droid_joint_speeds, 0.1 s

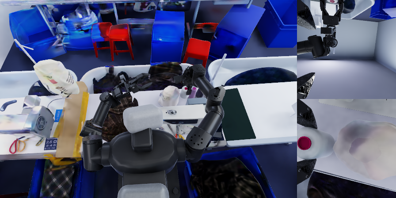R joints -81 -41 92 -54 -1 1 75, 573 -352 116, 0 3 -100, 98 20 0, 66. L joints -37 21 -28 -77 139 49 8, 534 -71 366, 32 -93 18, 2 19 98, 92. Camera -188 -27 1308, 51 -1 -86, -5 -100 -2

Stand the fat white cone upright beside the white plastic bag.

[0.06, 0.05, 0.01, 0.12, 0.01, -0.07, -0.06, 0.41, 0.00, 0.00, 0.00, 0.00, 0.00, 0.00, 0.00, 0.01]
